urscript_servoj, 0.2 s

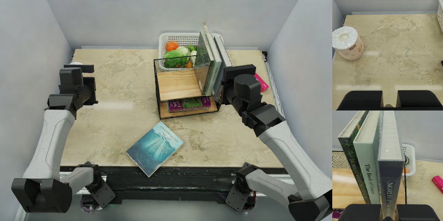R joints -30 58 61 -30 16 7, 300 -199 273, 88 15 -44, 17 -99 2, 0. L joints 46 63 62 -42 -1 0, 295 309 216, 73 1 -69, 1 -100 -1, 0. Camera -158 14 939, 49 0 -87, 1 -100 1
servoj([-0.5171, 1.0201, 1.0661, -0.5247, 0.2735, 0.1213]) # right
rq_move(255) # right
servoj([0.7997, 1.1032, 1.0839, -0.7373, -0.0088, 0.0071]) # left
rq_move(255) # left

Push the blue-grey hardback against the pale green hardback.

servoj([-0.5416, 1.0968, 1.1015, -0.4801, 0.2533, 0.1050]) # right
